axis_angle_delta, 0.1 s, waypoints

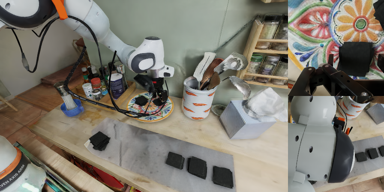R 611 -261 28, 4 -4 -100, 52 85 -1, 76. Camera 34 -536 524, 68 44 -58, 49 -87 -7

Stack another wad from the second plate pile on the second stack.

position: 0.0 0.0 -0.1; rotation: -0.93 -0.23 0.30 0.6; gripper: 3.6
